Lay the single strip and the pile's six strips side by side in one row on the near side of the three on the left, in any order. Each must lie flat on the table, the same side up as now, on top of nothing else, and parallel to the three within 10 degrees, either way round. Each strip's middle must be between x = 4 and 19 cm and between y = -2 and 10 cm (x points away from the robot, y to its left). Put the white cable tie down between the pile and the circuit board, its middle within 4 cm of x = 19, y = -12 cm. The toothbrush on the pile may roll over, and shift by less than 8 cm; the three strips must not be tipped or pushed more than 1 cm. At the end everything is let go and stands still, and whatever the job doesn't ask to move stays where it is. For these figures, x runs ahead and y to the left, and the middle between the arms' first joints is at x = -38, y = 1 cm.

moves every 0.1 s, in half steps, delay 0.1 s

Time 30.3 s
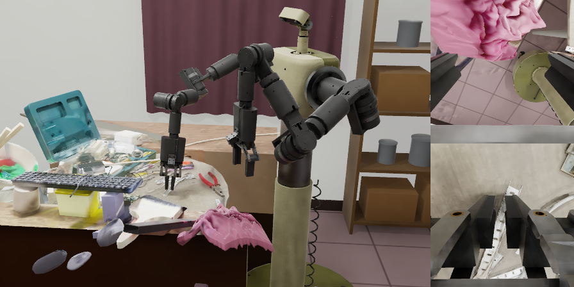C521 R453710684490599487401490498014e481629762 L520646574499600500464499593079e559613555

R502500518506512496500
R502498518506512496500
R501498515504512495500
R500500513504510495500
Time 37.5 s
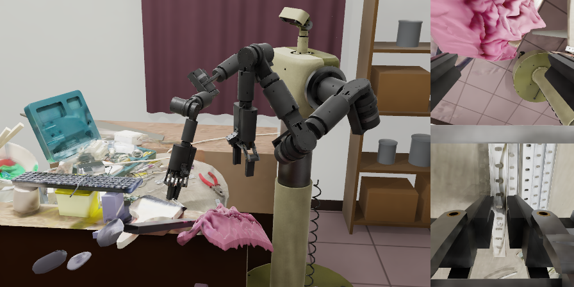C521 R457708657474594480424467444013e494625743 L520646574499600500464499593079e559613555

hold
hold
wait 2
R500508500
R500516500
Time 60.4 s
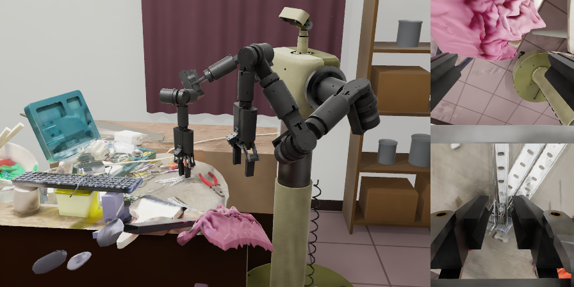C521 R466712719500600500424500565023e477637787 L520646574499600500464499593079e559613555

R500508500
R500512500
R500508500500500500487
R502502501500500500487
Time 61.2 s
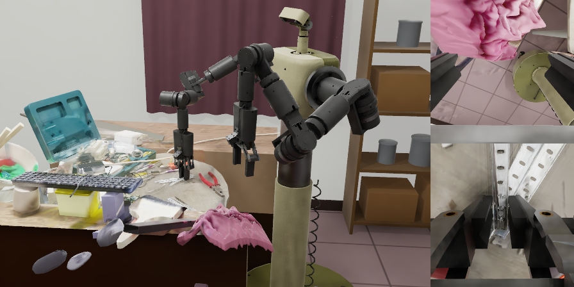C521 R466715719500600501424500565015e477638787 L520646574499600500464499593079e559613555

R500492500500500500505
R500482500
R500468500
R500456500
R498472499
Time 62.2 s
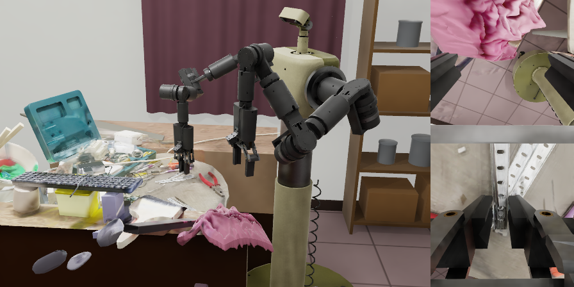C521 R466707719500600500424500565015e476635786 L520646574499600500464499593079e559613555

R497502480497486501500e502500488
R497502469497480501500e503498480
R495502462497474503500e503498474
R495502456497468503500e505498468
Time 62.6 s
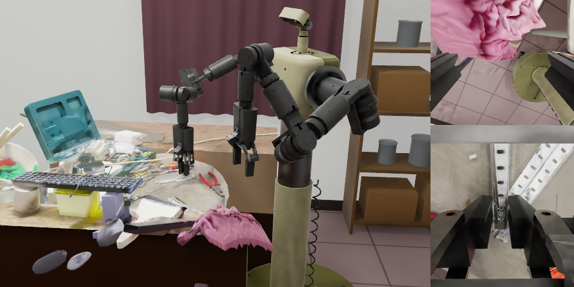C521 R465708715499600499416500555015e476635783 L520646574499600500464499593079e559613555

R495502451497464503500e507496462
R495504445496460505500e509496459
R497504444498458506500e511494457
R498502442498456506500e513492454
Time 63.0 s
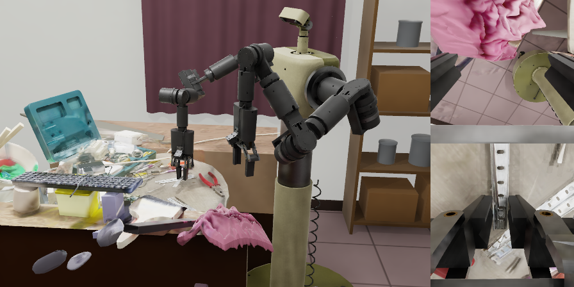C521 R464709704497600496404498529015e478634775 L520646574499600500464499593079e559613555

R499502440498454506500e515492454
R500502442500454506500e517492455
R502502443499454508500e517492455
R503502446499454508500e518490458
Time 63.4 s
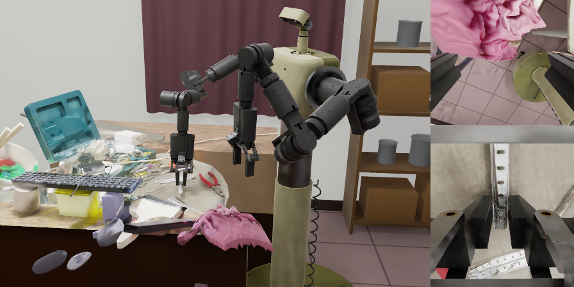C521 R464710692494600494400494493015e481632765 L520646574499600500464499593079e559613555

R505502451502454507500e517490459
R507502453502458507500e519490460
R505502457502462507500e517492466
R505502463502464507500e517492470
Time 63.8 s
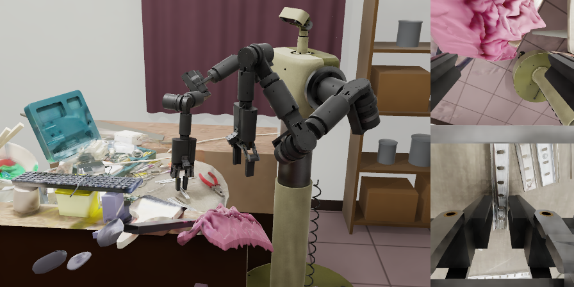C521 R465710682491599492409489460015e485630757 L520646574499600500464499593079e559613555

R507500470502470507500e513492475
R505500476502476505500e512494479
R504500482501484503500e510496484
R502500490499492502500e505498493
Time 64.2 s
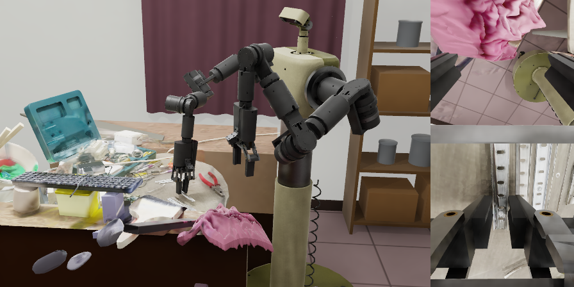C521 R466711676489599491420486442015e488629752 L520646574499600500464499593079e559613555

Re501498496
hold
hold
hold
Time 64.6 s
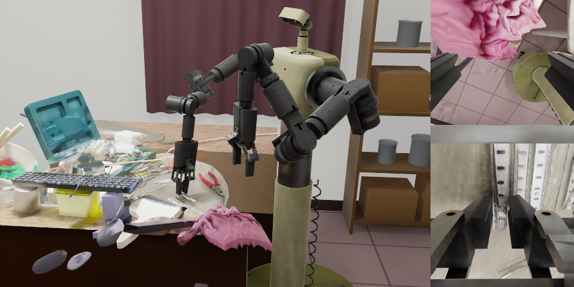C521 R466711675489599491421485440015e488629751 L520646574499600500464499593079e559613555

hold
R499508497
R500516496
R500516496
R501508498
R500506500
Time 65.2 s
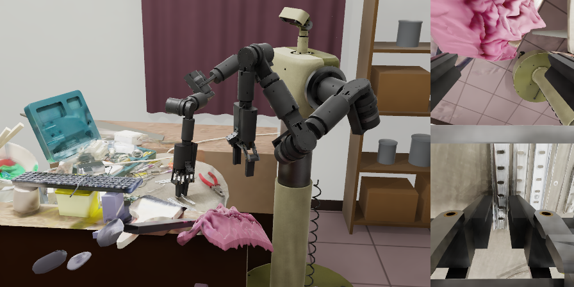C521 R465713674489599491421485440015e489629751 L520646574499600500464499593079e559613555

R500510500
R500508500502500501514
R500502500500500500509
R500500500500500500507
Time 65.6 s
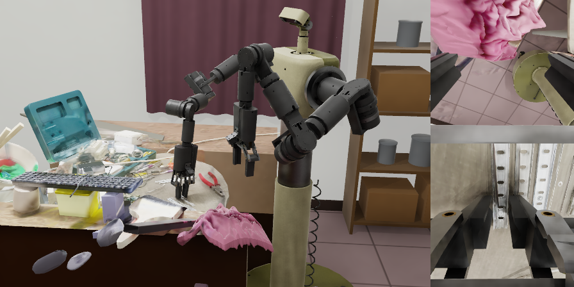C521 R465714674488599491421485440020e490630750 L520646574499600500464499593079e559613555

hold
hold
hold
R500492500
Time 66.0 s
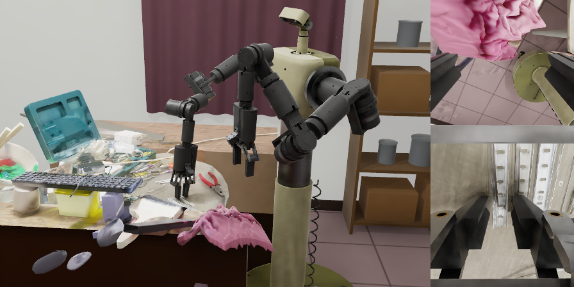C521 R465714674488599491421486440023e489630750 L520646574499600500464499593079e559613555

R500484500
R500472500500498500521
R500462500500500500520
R498476499500500500515
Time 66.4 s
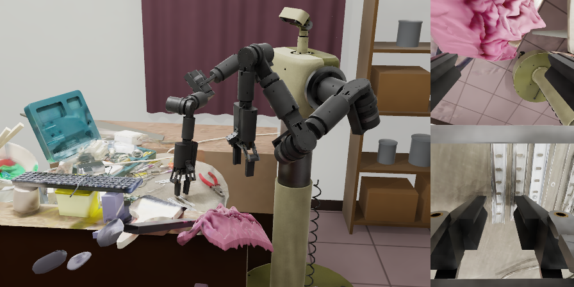C521 R465710674488599491422485439034e489628750 L520646574499600500464499593079e559613555

R500496500500500500505
R500500500
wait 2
R499500502e499502502
R498500506498506499500e496502505
R497502509499514497500e495502509
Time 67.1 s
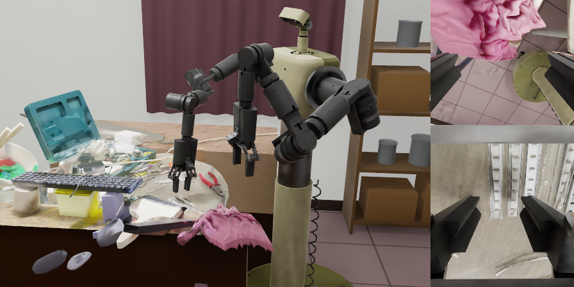C521 R465708674488599491421485440041e488627750 L520646574499600500464499593079e559613555

R493502514500520496500e495502509
R491502518498526495500e490504516
R491502524498532495500e488506521
R489502530498536495500e487506523
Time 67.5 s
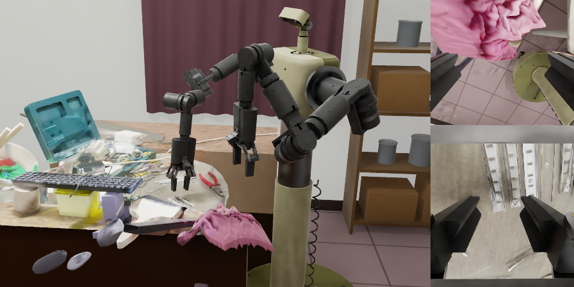C521 R463708677490599491411487456041e486628753 L520646574499600500464499593079e559613555

R488504534498540495500e486506527
R487504536498544495500e486506527
R488504538498546493500e486506527
R489504543498548493500e485506529
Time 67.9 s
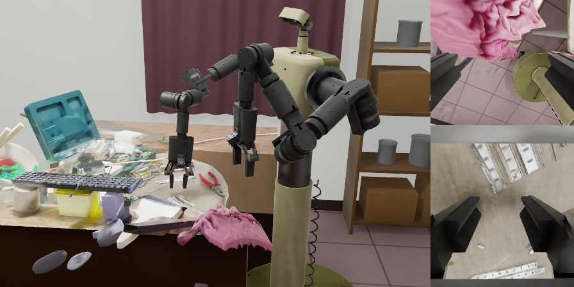C521 R461709684491599492401490487041e483629759 L520646574499600500464499593079e559613555

R488502545500550494500e486506531
R487502546500552494500e486506531
R490502545498552493500e485506535
R489504547500552494500e487506536
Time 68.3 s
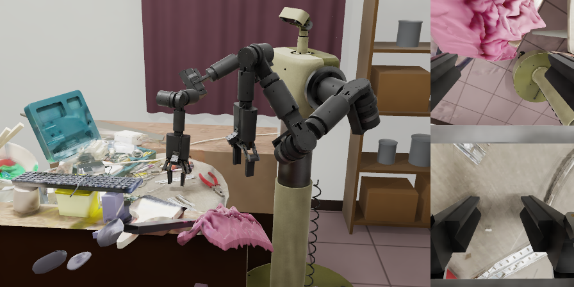C521 R459709693494600495404495526041e480630766 L520646574499600500464499593079e559613555

R491504548500552494500e488504534
R493502547500550494500e489504536
R494502545501548496500e490504533
R495500543501546496500e491504531
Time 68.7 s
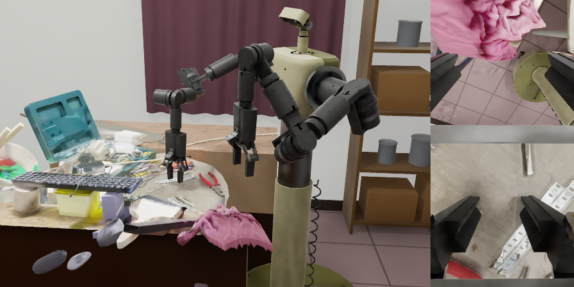C521 R457710703496600496422499562041e478632774 L520646574499600500464499593079e559613555

R496500541501544496500e493502530
R496502539501540496500e494502528
R498500535501536496500e495502526
R499500532503532497500e496500522
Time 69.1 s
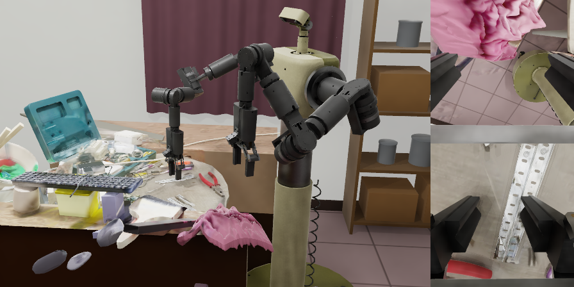C521 R456710712498600498446501584041e476632780 L520646574499600500464499593079e559613555

R499500527503526499500e496500518
R499500521501520498500e498502516
R498500516501516498500e498502512
R499500508500510500500e500500506
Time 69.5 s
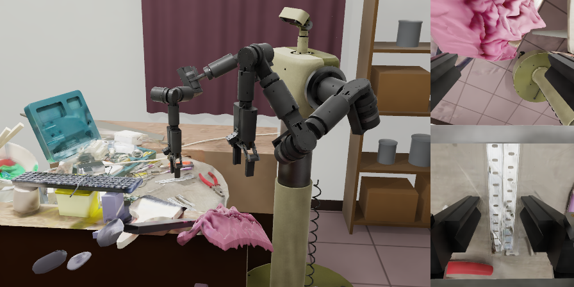C521 R456710717500600500463500593041e475632784 L520646574499600500464499593079e559613555

Re499500502
hold
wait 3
R503510499500496500500
R501520496
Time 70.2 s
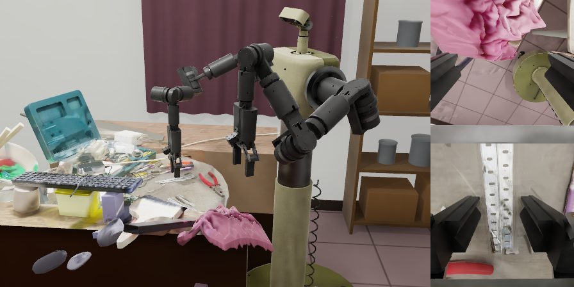C521 R456710718500600500465500594041e475633785 L520646574499600500464499593079e559613555

R501514498
R500512500
R500518500
R500512500
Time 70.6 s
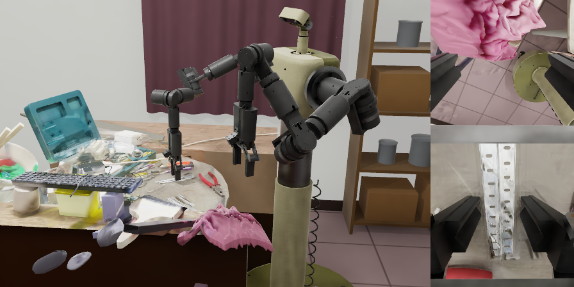C521 R456714718500600500465500594041e476634785 L520646574499600500464499593079e559613555

R500508500
R500510500
R500508500500498500485
R500502500500498500485
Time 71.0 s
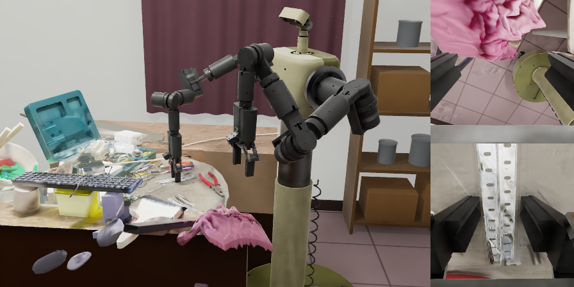C521 R457716718500600500465500594041e476635785 L520646574499600500464499593079e559613555

R500500500500500500489
R500500500
R500496500
hold
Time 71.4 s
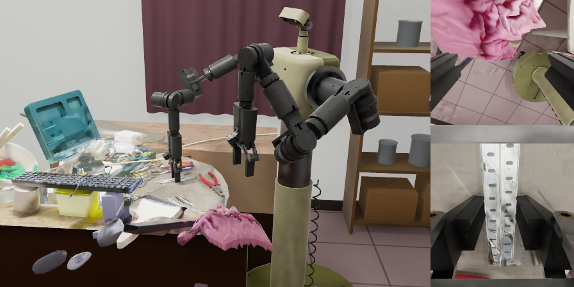C521 R457716718500600500464500593032e476635785 L520646574499600500464499593079e559613555

R500490500500500500506
R500482500
R500464500
R500452500
R500472500
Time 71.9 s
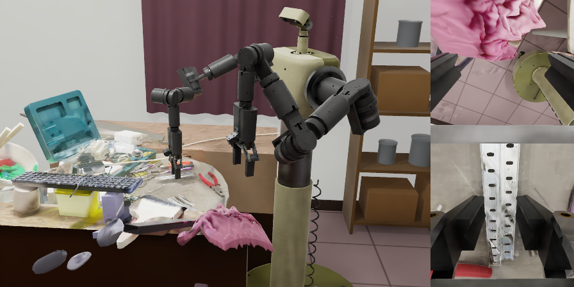C521 R457710718500600500463500593032e475633785 L520646574499600500464499593079e559613555

R498494499
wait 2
R501500498500498500500e500498496
R503500492500492500500e502500490
R504500484500484500500e504500484
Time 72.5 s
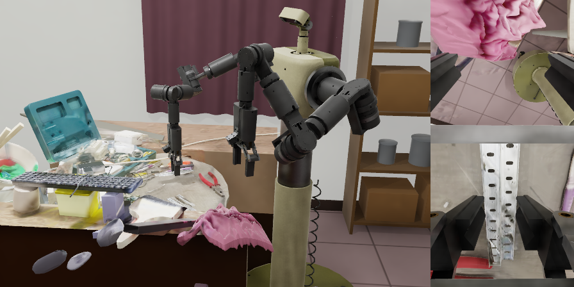C521 R456708717500600500462500593032e475631784 L520646574499600500464499593079e559613555

R505502474499478502500e504500478
R508502467499472502500e505500474
R510504461499464502500e507500469
R512504455499460504500e511502466
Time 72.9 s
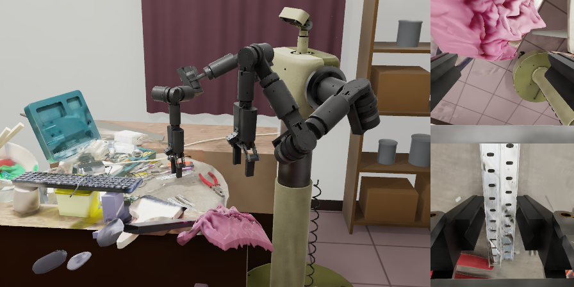C521 R458709712500600500445500584032e476632779 L520646574499600500464499593079e559613555

R515504452499456504500e512502462
R517504449499452502500e513500460
R520502446499448504500e516498457
R523502443499446504500e518500458
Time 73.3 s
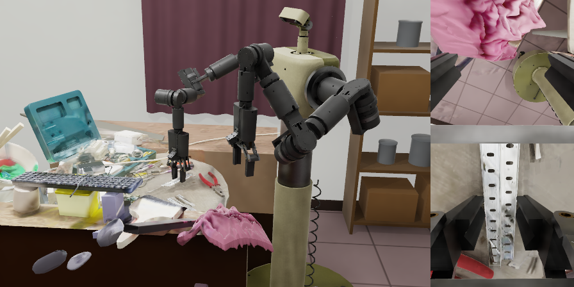C521 R461709702498600498419499559032e479632771 L520646574499600500464499593079e559613555

R523502443499446504500e521498454
R526502441500446504500e521498454
R530500443500444506500e524496453
R531500445500444506500e524496458
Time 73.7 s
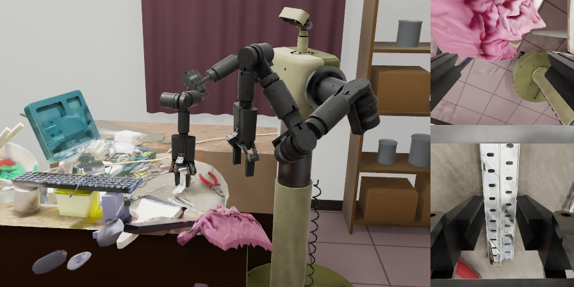C521 R466710690496600496402497520032e483631761 L520646574499600500464499593079e559613555

R530500447500444504500e524496458
R531500450502446505500e526494458
R530498453502450507500e525494462
R529498457500454504500e523496468
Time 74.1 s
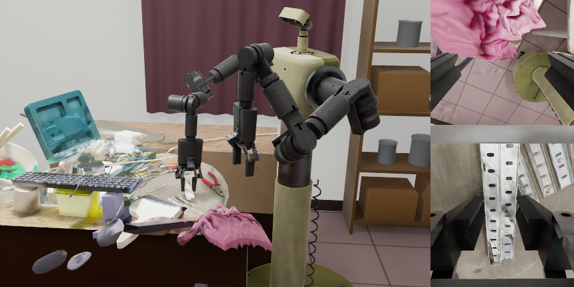C521 R473710679494600495403493478032e488630753 L520646574499600500464499593079e559613555

R526498463502458505500e522494470
R524498468502462505500e520494473
R521498472500468504500e518496479
R517498476501476503500e514496484
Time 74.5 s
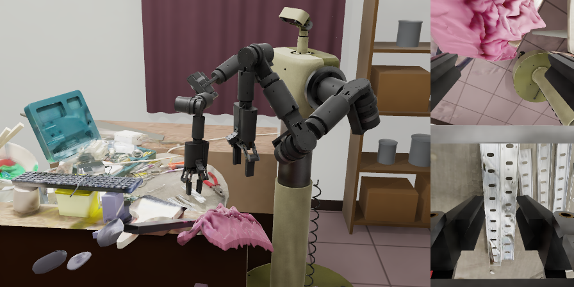C521 R478710671492599494415490449032e493629746 L520646574499600500464499593079e559613555

R514498484501482503500e511496487
R508498490499490502500e504500495
R503500497e503500499
hold
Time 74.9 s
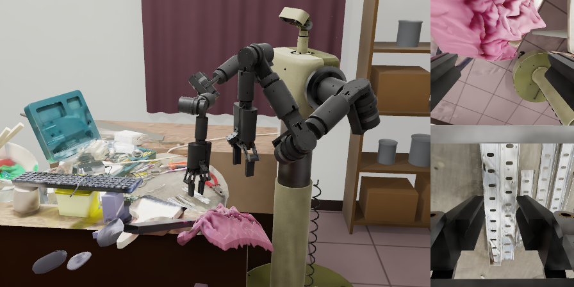C521 R480709669491599493421488440032e494629744 L520646574499600500464499593079e559613555

hold
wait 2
R501510498
R500518500
R500518500
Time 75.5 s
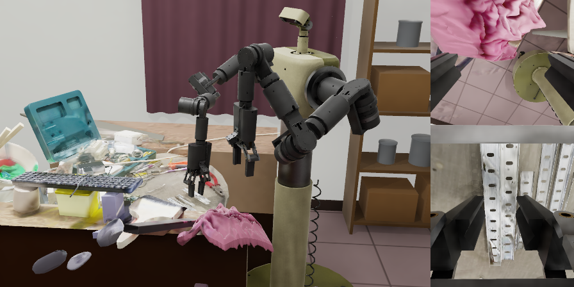C521 R480710668491599493421488440032e495629744 L520646574499600500464499593079e559613555

R500514500
R500510500
R500512500
R500508500500500500514
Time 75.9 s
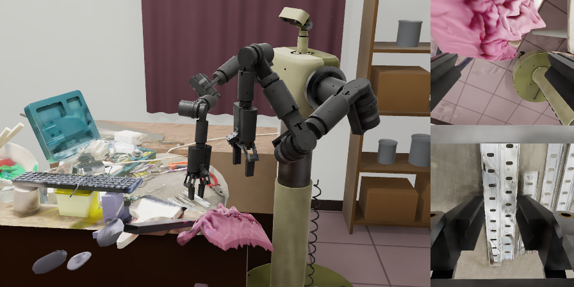C521 R480713668491599493421488440032e495630744 L520646574499600500464499593079e559613555

R500502500500500500511
R500500500500500500509
hold
hold
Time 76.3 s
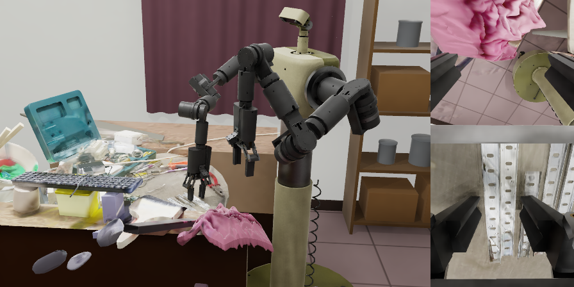C521 R480714668491599493421488440041e495630744 L520646574499600500464499593079e559613555

hold
R500492500
R500484500
R500472500
R500462500
R500476500
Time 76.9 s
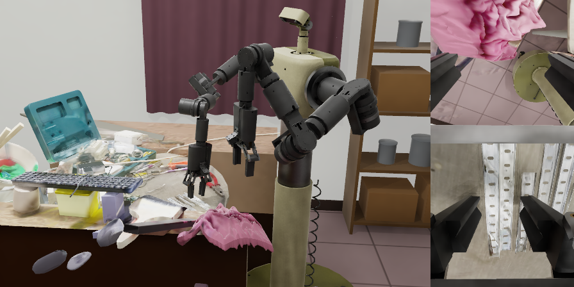C521 R480710668491599493422488439041e495629744 L520646574499600500464499593079e559613555

R500494500
hold
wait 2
R497468531494498493500
R494438564486498486500
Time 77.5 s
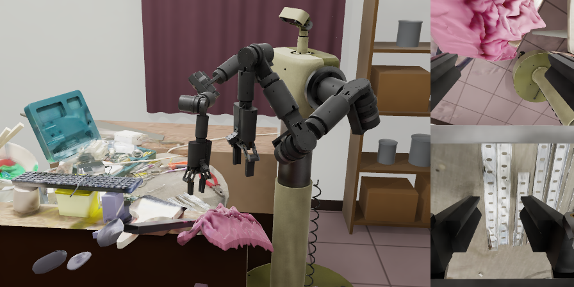C521 R481706669492599491422488439041e493628747 L520646574499600500464499593079e559613555

R487430581484500486500
R490430579484498486500
R489428577484498486500
R489428577484498486500
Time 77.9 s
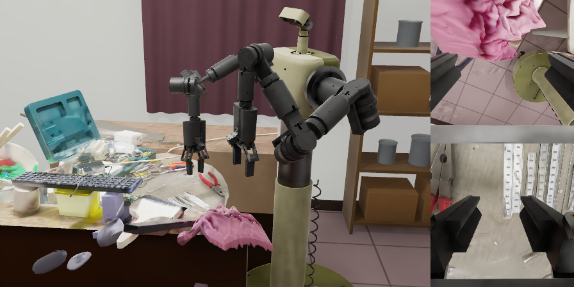C521 R479691684502598479421489439041e481632766 L520646574499600500464499593079e559613555

R492462546492500493500
R498492512
R500500500
hold
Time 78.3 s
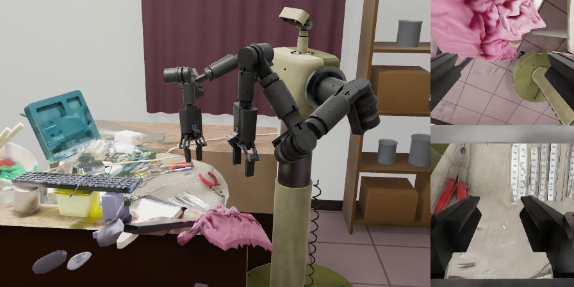C521 R478684692507596475421490439041e476632776 L520646574499600500464499593079e559613555

hold
hold
hold
hold
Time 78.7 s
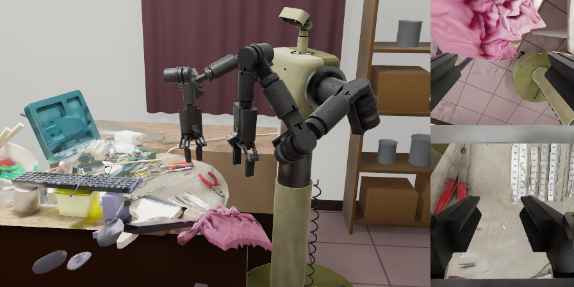C521 R478684692507596475421490439041e476632776 L520646574499600500464499593079e559613555

hold
hold
hold
hold
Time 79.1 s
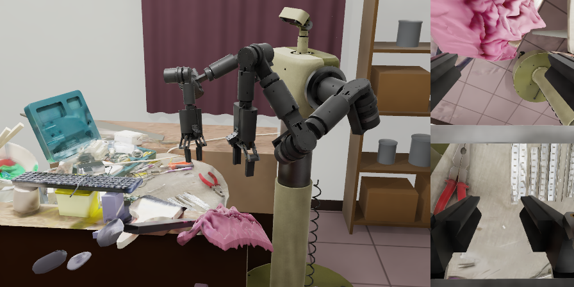C521 R478684692507596475421490439041e476632776 L520646574499600500464499593079e559613555

hold
hold
hold
hold
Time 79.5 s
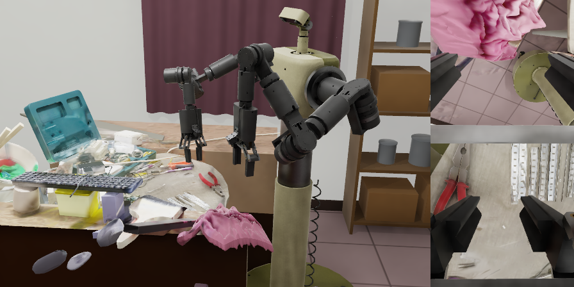C521 R478684692507596475421490439041e476632776 L520646574499600500464499593079e559613555

done
